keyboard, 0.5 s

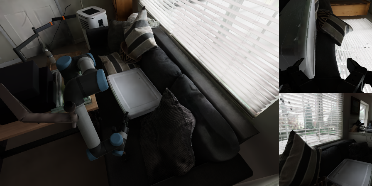R -105 949 571, 19 -2 98, 4 -100 -3, 85. Camera 1180, -1 76 65, 100 1 0

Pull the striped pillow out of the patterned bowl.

> d1
